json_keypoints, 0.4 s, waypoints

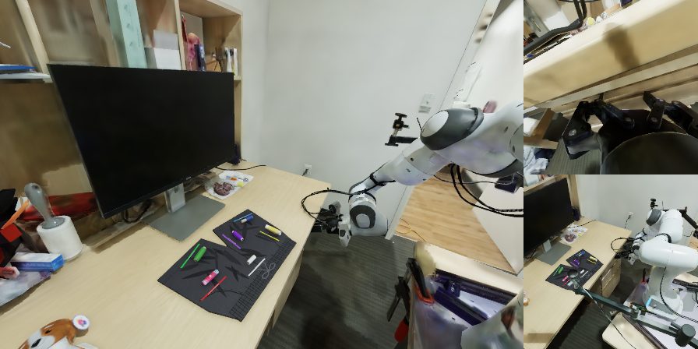R 526 -369 -122, 91 18 -38, 3 -93 -36, 87. Camera 277 390 526, 49 -75 -45, -82 -57 6
{"arm": {"points": [417.4, -390.4, -76.7, 524.6, -318.9, -102.5, 528.1, -418.5, -141.5]}}

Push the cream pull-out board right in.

{"arm": {"points": [431.6, -394.0, -62.3, 537.9, -320.3, -85.6, 544.7, -420.3, -123.9]}}
